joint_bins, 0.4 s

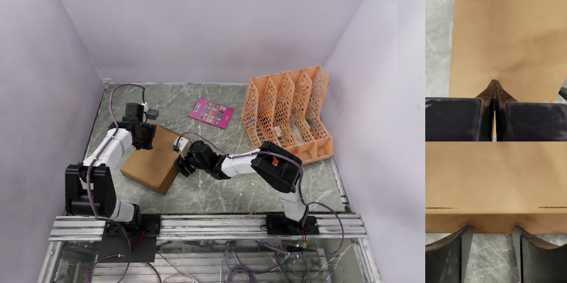R joints 58 117 60 27 -5 -3, 259 141 32, 38 78 -50, 90 -43 0, 55. L joints -4 82 56 -37 7 8, 306 266 97, 45 -16 -88, -25 -97 5, 0. Camera -186 43 943, 52 -4 -85, -1 -100 4

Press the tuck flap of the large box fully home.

128 128 128 128 128 128 155 168 166 162 111 162 156 0
